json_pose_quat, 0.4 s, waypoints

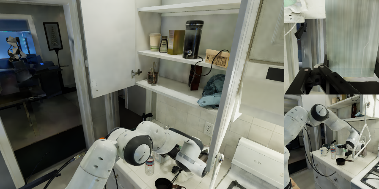R 698 82 125, 26 95 -18, -96 27 1, 71. Camera -82 -394 895, 70 59 -39, 64 -77 0
{"arm": {"position": [0.698, 0.082, 0.125], "rotation": [0.506, -0.464, 0.614, 0.390], "gripper": 0.071}}

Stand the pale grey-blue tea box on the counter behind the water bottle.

{"arm": {"position": [0.699, 0.083, 0.124], "rotation": [0.511, -0.464, 0.613, 0.385], "gripper": 0.031}}
